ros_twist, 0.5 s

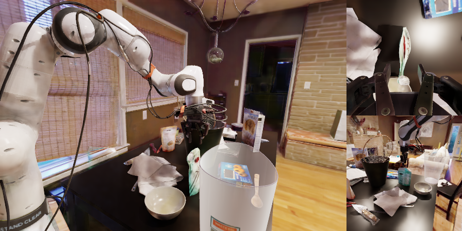R 623 -139 248, 1 -7 -100, 25 -97 7, 50. Camera -6 -596 531, 71 68 -20, 70 -72 2

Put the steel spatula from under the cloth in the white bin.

twist: {linear: {x: 0.000, y: 0.000, z: 0.000}, angular: {x: 0.00, y: 0.00, z: 0.00}}
gripper: {position: 0.050}
